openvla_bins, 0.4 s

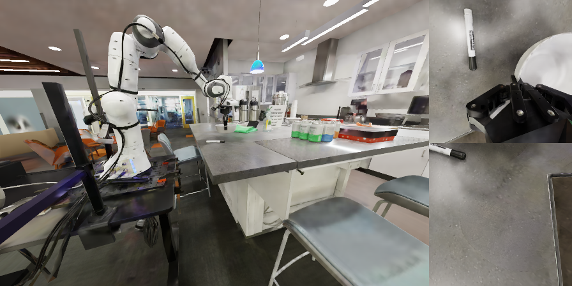R 84 -112 908, 4 90 43, 11 -44 89, 5. Camera 229, -4 -96 -27

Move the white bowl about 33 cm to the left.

114 122 162 128 127 128 0
